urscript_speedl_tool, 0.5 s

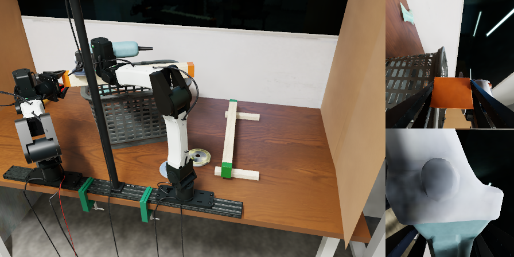R -348 446 1187, -26 -1 96, -3 -100 -1, 62. L -501 547 1150, 47 0 89, -1 -100 0, 54. Camera 853, 0 56 83, 100 -1 0

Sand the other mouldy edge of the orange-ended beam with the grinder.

speedl(in_tool([-0.007, 0.059, -0.002, 0.01, 0.02, -0.01]), a=5) # right
rq_move(200) # right
speedl(in_tool([-0.001, 0.001, 0.000, 0.00, 0.00, 0.00]), a=5) # left
rq_move(218) # left
